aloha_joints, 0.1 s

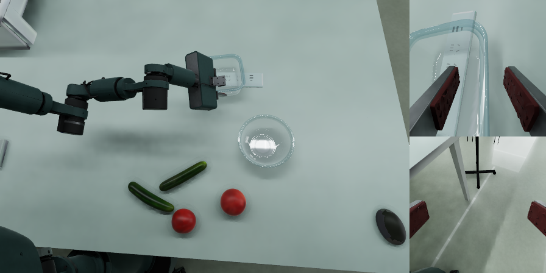R joints 74 -84 69 133 -20 -63 -157, 319 -413 106, 78 1 -62, -1 -100 -2, 86. L joints -117 -90 124 -97 11 83 -8, 607 313 85, 61 2 -79, -33 -90 -29, 37. Camera 427 -43 762, 9 32 -94, 91 -42 -6
[-2.037, -1.571, 2.163, -1.686, 0.187, 1.450, -0.143, 0.43, 1.297, -1.469, 1.209, 2.327, -0.350, -1.096, -2.742, 1.00]

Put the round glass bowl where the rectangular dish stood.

[-2.050, -1.575, 2.165, -1.694, 0.179, 1.472, -0.138, 0.44, 1.297, -1.469, 1.209, 2.327, -0.350, -1.096, -2.742, 1.00]
